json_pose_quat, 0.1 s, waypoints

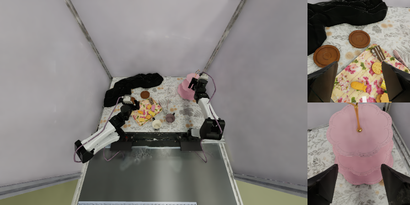R 419 -360 254, 92 -23 -33, -27 -96 -8, 74. L 258 183 230, 97 -17 -20, -14 -98 14, 75. Camera -168 3 961, 49 2 -87, 0 -100 -2
{"right": {"position": [0.419, -0.360, 0.254], "rotation": [0.045, 0.805, -0.133, 0.576], "gripper": 0.074}, "left": {"position": [0.258, 0.183, 0.230], "rotation": [0.101, 0.773, -0.012, 0.626], "gripper": 0.075}}

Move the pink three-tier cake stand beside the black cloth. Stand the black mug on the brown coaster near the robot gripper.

{"right": {"position": [0.464, -0.379, 0.269], "rotation": [0.050, 0.795, -0.063, 0.601], "gripper": 0.073}, "left": {"position": [0.207, 0.139, 0.216], "rotation": [0.079, 0.834, -0.141, 0.528], "gripper": 0.067}}
